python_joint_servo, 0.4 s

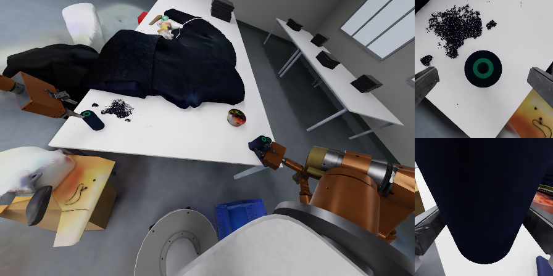R joints 84 -95 -25 -105 112 73 -91, 422 -578 158, 86 43 -29, 45 -89 1, 59. L joints -2 67 -60 -65 -62 85 39, 869 250 161, 13 -49 -86, -97 -26 0, 84. Base. Head -29 64. Camera 331 -22 703, 35 -42 -84, -40 -88 27
right.servo_j([1.461, -1.654, -0.441, -1.827, 1.950, 1.273, -1.593])
right.gripper.move(0.059)
left.servo_j([-0.040, 1.176, -1.048, -1.128, -1.084, 1.489, 0.676])
left.gripper.move(0.084)
base.move(0.000, 0.000, 0.000)
head.move(-0.504, 1.116)

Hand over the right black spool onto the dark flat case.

right.servo_j([1.409, -1.653, -0.302, -1.645, 2.062, 1.332, -1.668])
right.gripper.move(0.049)
left.servo_j([-0.023, 1.190, -1.042, -1.102, -1.075, 1.460, 0.693])
head.move(-0.503, 1.115)
